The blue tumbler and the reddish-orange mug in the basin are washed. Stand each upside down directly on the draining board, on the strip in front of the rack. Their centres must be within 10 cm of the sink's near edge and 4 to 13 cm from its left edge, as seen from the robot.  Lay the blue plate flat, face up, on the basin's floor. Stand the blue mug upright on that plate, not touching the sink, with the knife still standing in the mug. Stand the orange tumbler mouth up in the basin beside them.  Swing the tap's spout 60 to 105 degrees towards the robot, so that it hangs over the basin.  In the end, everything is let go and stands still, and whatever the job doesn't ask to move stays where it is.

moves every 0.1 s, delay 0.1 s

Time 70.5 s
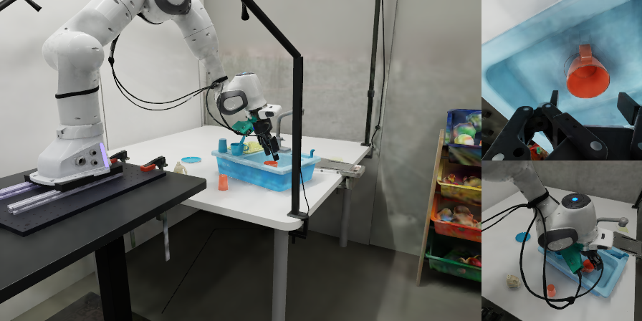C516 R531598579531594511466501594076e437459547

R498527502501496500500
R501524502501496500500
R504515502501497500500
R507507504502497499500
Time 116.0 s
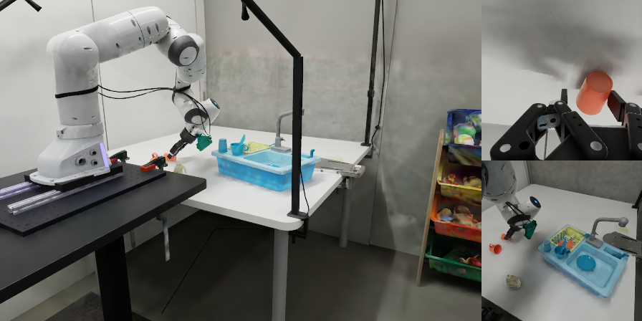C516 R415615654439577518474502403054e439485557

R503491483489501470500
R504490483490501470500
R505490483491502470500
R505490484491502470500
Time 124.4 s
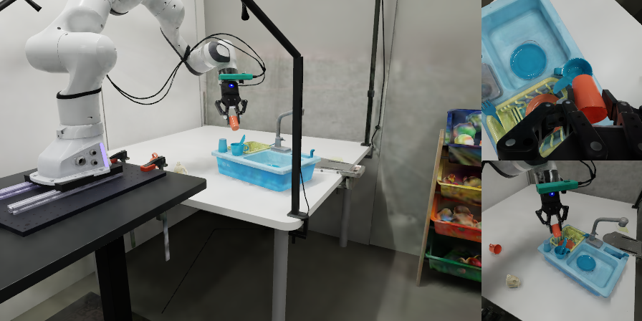C516 R495565599509591459403499477040e407447559

R561496471521531500490
R563499471521532499490
R565505471522534497490
R566510471522536495490
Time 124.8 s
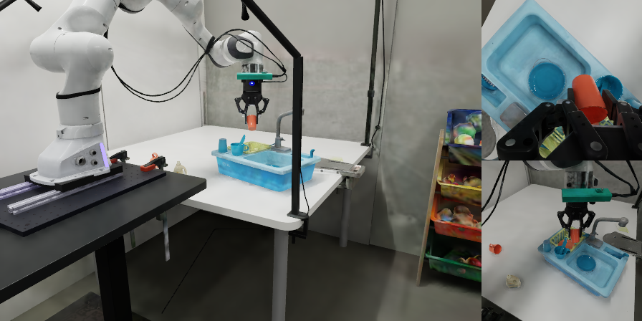C516 R513563587497597476400499509040e419446552

R564519474521538492490
R561527477520540490490
R553537483519541487490e526517491
R546544486518542486490e523518495
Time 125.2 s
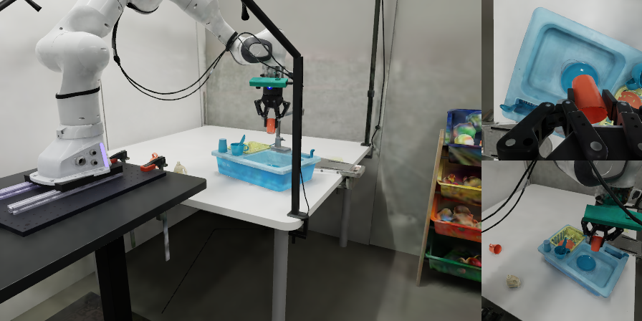C516 R531566576498600500410499544040e428448545

R535551488517542484490
R527554488515542484490
R519556489512541483490
R513556490510539483490
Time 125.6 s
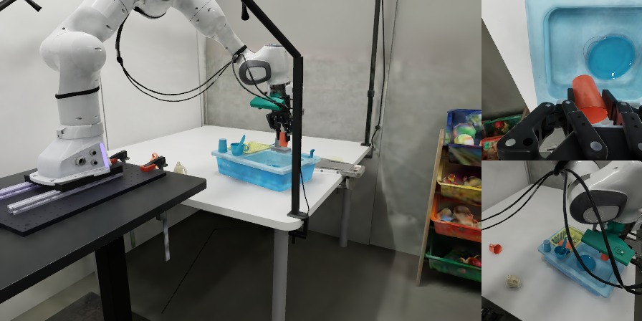C516 R542579573516598516434499575040e434453544

R509550491507534484490
R507545489505530486490
R507536488503525488490
R507529486502521490490
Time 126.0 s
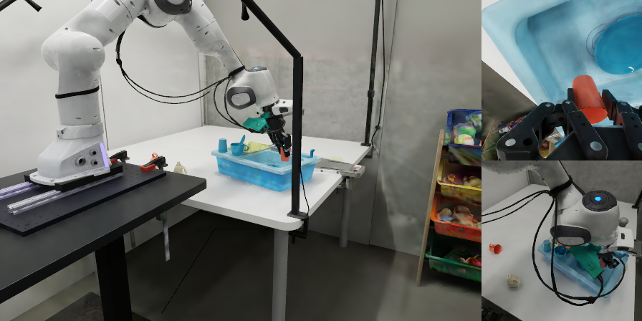C516 R543593574534593516460499591040e437460547

R509519487501515492490
R510512487500510495490
R510507488499507496490
R509504488499506497490
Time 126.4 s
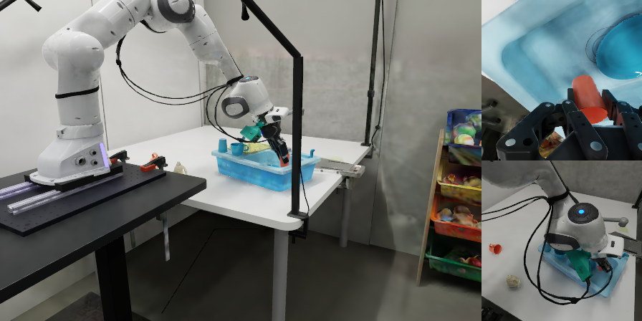C516 R543598574540590514470499595040e439465549

R508504488499505497490
R507505487498505497490
R506506488498503497490
R504505492498502498490e502506501
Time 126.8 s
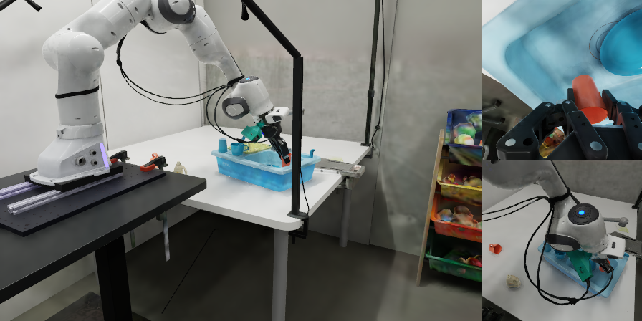C516 R544598572542590513473499596040e439465549

R502503496
hold
R501498501
R500498502
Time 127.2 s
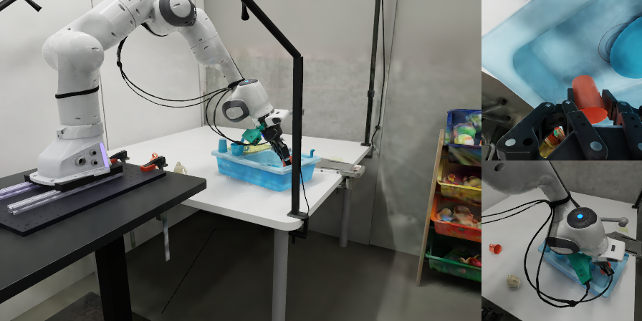C516 R545599570544589511475500597040e440467549

R499498501
hold
hold
R498499499
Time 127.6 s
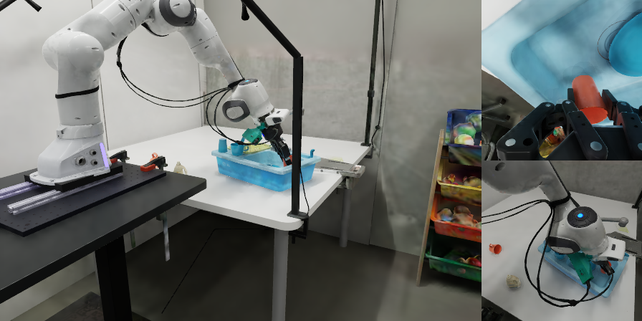C516 R545599571544589511474500597040e440467549

R498500499
R498500499
R498500498
R497503499
R496507499
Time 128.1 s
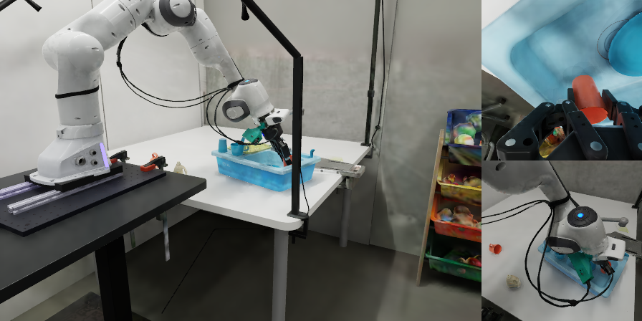C516 R545599571544589511474501597040e440467549

R495510500
R496513501
R497514501
R498514501500499501490
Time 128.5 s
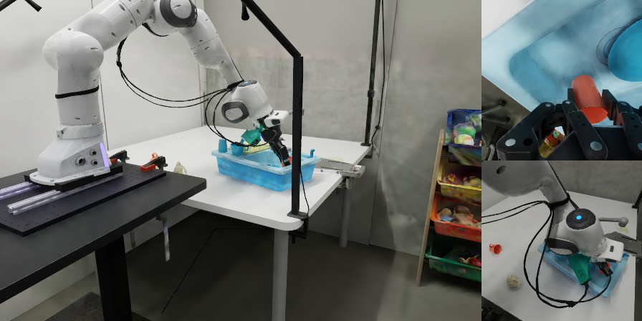C516 R544601571543590511475500597040e441468548

R500510501
R502507502
R503504503
R503503504
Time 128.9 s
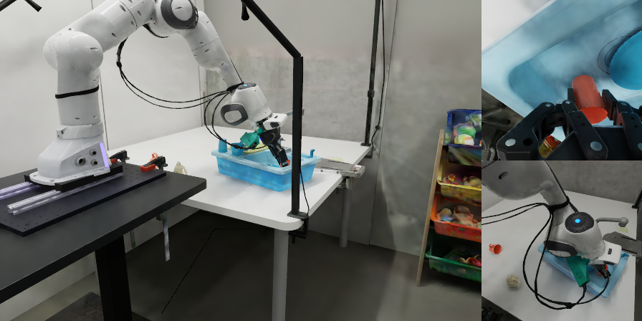C516 R543603570542590511475500597040e441469548

R503504504
R503504504
R503504503500499499514
R503503502500499499514
R503494501500499499514
R502485500500500499508
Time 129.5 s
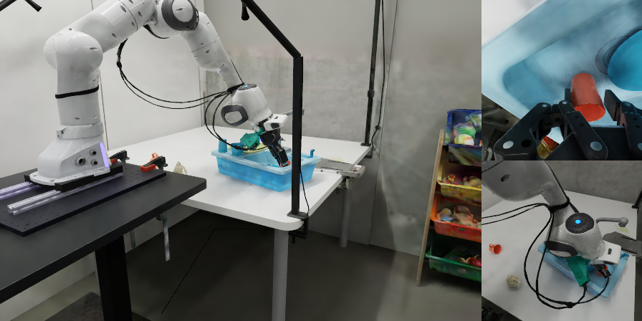C516 R543604571542590511474500597050e442469548

R501472500499499501500
R498461499
R483453505498495508506
R467450510497493514506
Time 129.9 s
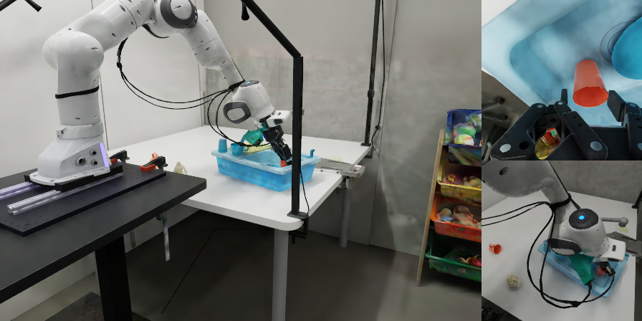C516 R546599571543590511472501596055e440467549

R447449513496492516514
R433449514496494516510
R422454515496495514510
R417458515496496514500
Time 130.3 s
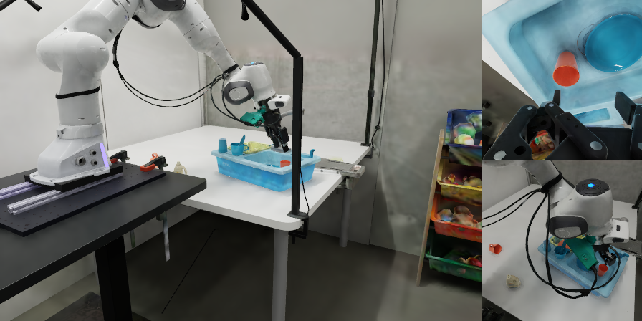C516 R538586578531594512461501592071e430457552

R415462514496496513500
R416465512496497513500
R420471510496497513500
R425477508496497513500
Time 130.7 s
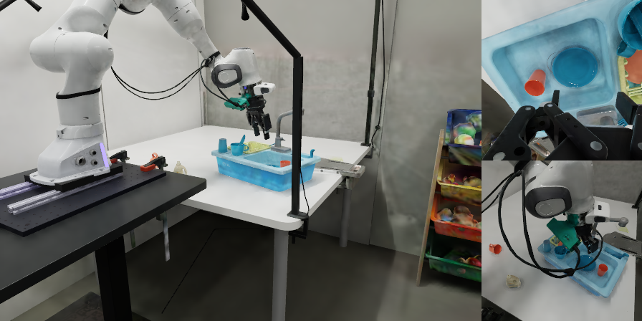C516 R519577586521597509454502589073e417446553

R433488505495497513500
R441496503494496513500
R455507498494496512500e493491493
R467514495494497511500e502499498
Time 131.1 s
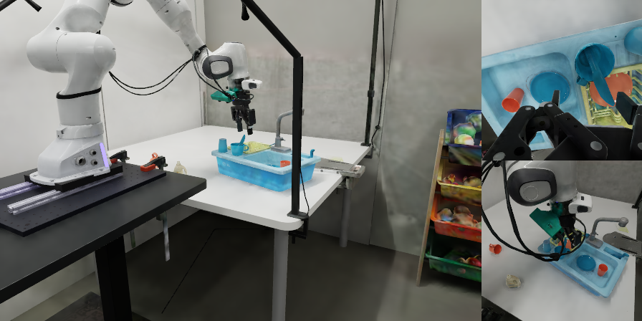C516 R503575591510599505447501585073e409441552

R478515493495498510500
R486515493496500508500
R493510494497501506500
R495505496498501504500
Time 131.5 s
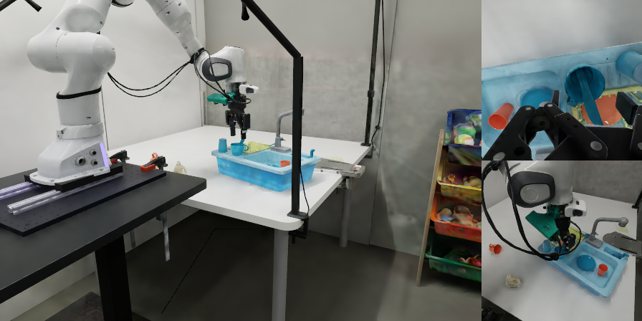C516 R497580590503600501443501582073e410442553

R496501497499501503500
R495499498499501503500
R495498498499501503500
R495498497499501503500
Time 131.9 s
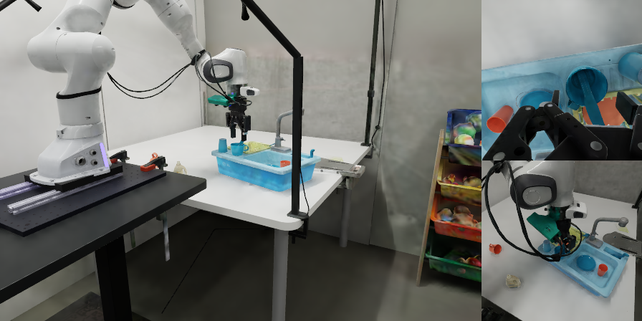C516 R497581590502600500443501582073e411443554

R496498497
R497498498
R497497499
R498497500
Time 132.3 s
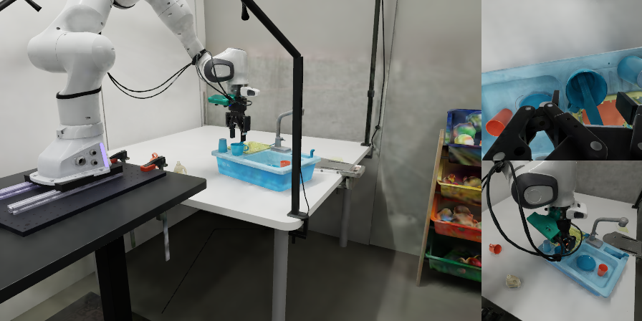C516 R497581589500600499443500582073e411443553

R498497500
R498497500
R498497500
R498498500
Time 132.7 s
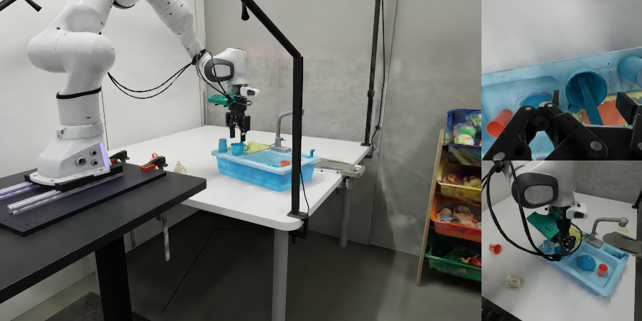C516 R497581590499600499444500583073e411443553

R498498500
R498499499
R498500499
R498500498
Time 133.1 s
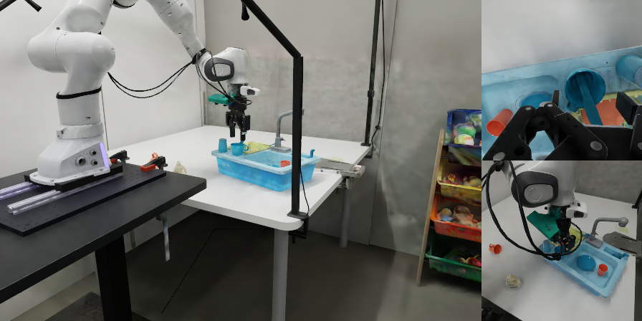C516 R496580590499600500444500583073e411442553

R498500498
R499500498
hold
hold
hold
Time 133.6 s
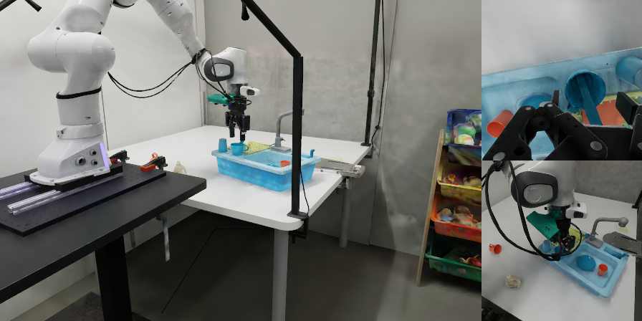C516 R496581589499600499444500583073e411442553

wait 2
R500507501
R500515501
R501522501
R502529502
R505530504
R506530504
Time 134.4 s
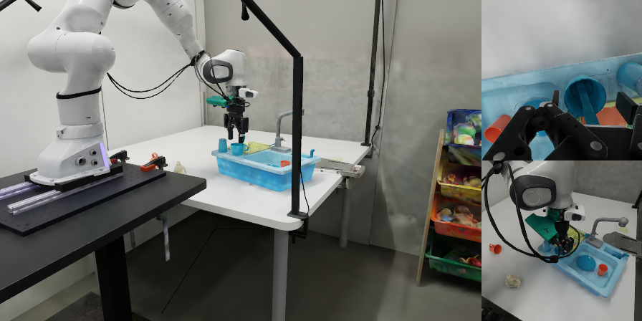C516 R494583589499600498444501583073e411443554

R508524504
R509517505
R510512506503500499500
R510510507503500499500
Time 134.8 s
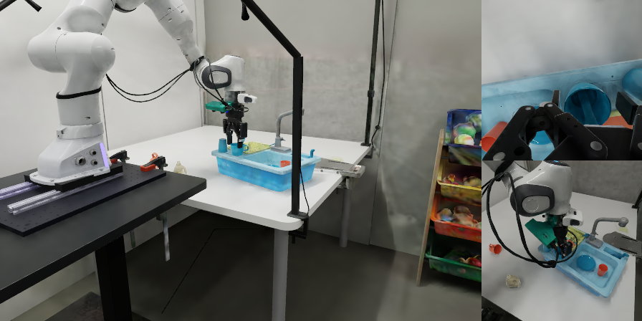C516 R494588588499600497444502583073e412445555

R510510507503500499460
R509510507503500499460
R508510506502500500460
R507508504501500500460
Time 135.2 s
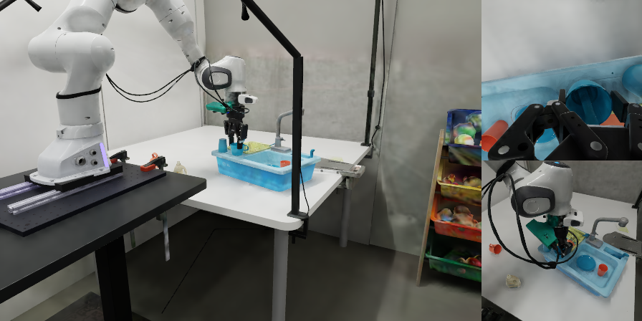C516 R495588589499600499444501583058e413446556

R504497502501500500460e502500499
R503488502501500500460
R506481500500506500460
R508475499500512500490
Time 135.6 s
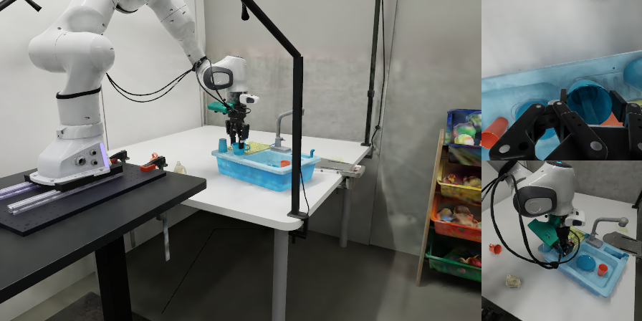C516 R496588590500600500445500583056e414446555

R525481495500520501490
R539489492500524502490
R551503491499525502490
R559517489499524502490
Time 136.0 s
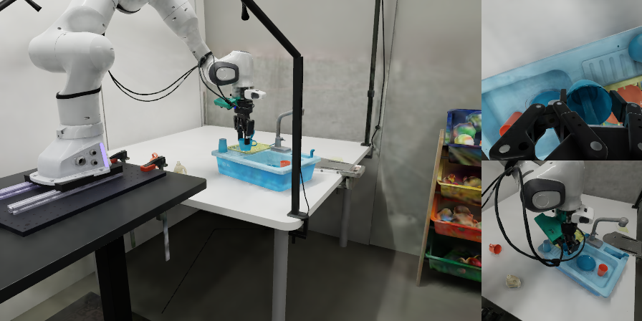C516 R505583588501600501460499591056e416447555

R556528490498522502490
R551534493497520501490
R539535499498519501490
R529534504498518501490
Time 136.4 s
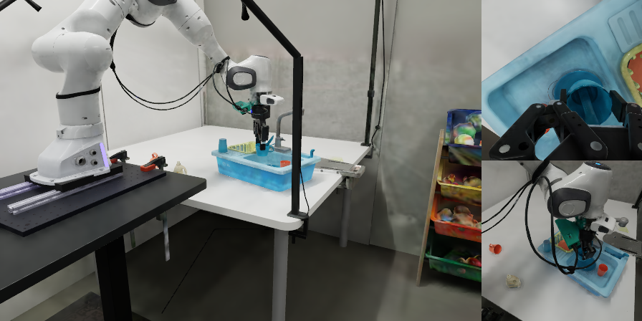C516 R521589583501600501480499598056e425457557

R518529506499517502490
R510524507499516502490
R505514507499511502490
R502506506499507502490
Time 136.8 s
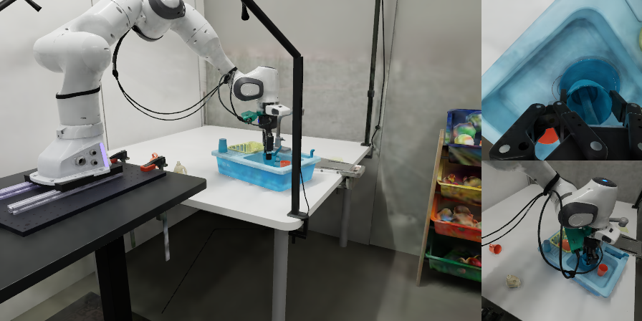C516 R527598583501600500495500600056e430467559

R500501505500504501490
R499498504500503501490
R499497503500503502490
R499497502
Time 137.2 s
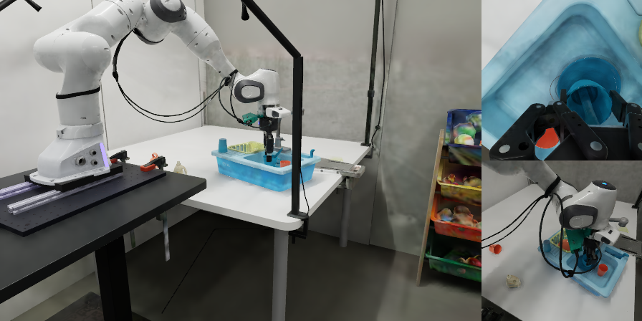C516 R527600584501600500498500600056e431469559

R499498502
hold
hold
hold
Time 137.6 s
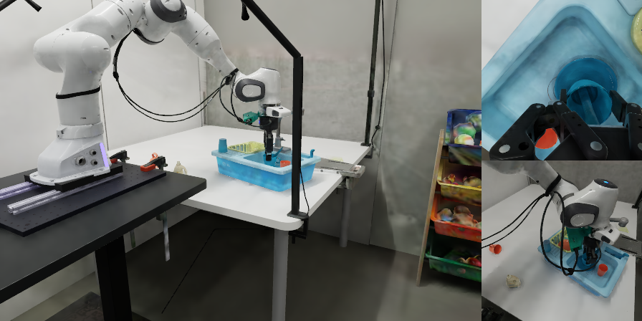C516 R527599585499600501500499600056e431469559

R500500498
R500500498
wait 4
R499503500
R498507500
R498510500
R497513501
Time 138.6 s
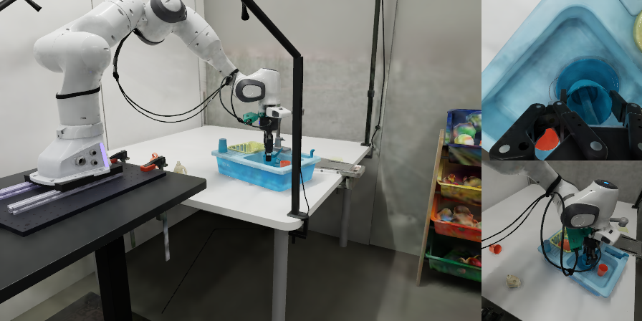C516 R527600584499600500501500600056e431469559

R498513503
R498512504
R499508505
R500505505
